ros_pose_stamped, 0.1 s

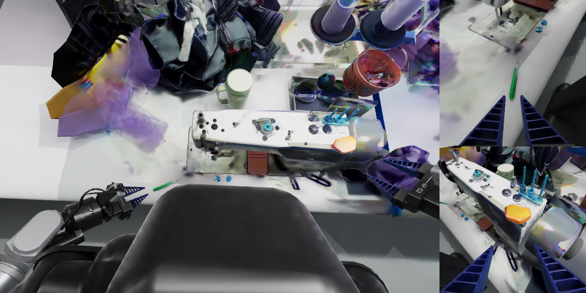R 257 -420 294, 61 57 -55, 68 -73 -1, 63. L 200 251 67, 46 -66 -59, -82 -57 0, 25. Camera 120 -15 865, 30 1 -95, 4 -100 0
right_pose: {position: {x: 0.2571, y: -0.4198, z: 0.2944}, orientation: {x: -0.821, y: -0.319, z: -0.439, w: 0.177}}
right_gripper: {position: 0.0630}
left_pose: {position: {x: 0.2003, y: 0.2510, z: 0.0668}, orientation: {x: 0.791, y: -0.412, z: 0.402, w: 0.209}}
left_gripper: {position: 0.0249}

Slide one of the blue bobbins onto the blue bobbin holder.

right_pose: {position: {x: 0.2466, y: -0.3932, z: 0.2800}, orientation: {x: -0.810, y: -0.340, z: -0.439, w: 0.190}}
right_gripper: {position: 0.0534}
left_pose: {position: {x: 0.1975, y: 0.2551, z: 0.0760}, orientation: {x: 0.789, y: -0.413, z: 0.403, w: 0.210}}
left_gripper: {position: 0.0264}
